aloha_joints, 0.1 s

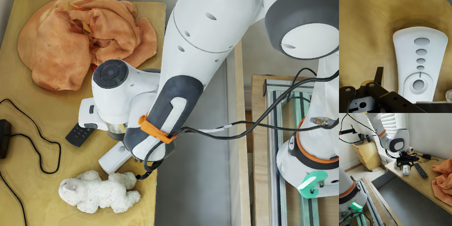R joints 2 16 -2 -145 3 162 -51, 458 -1 26, -1 0 -100, -75 67 1, 88. Camera 308 432 1033, 4 -48 -88, -100 -9 0
[0.037, 0.272, -0.033, -2.529, 0.051, 2.820, -0.898, 0.99]

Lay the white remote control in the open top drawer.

[0.034, 0.294, -0.029, -2.515, 0.055, 2.828, -0.902, 0.99]
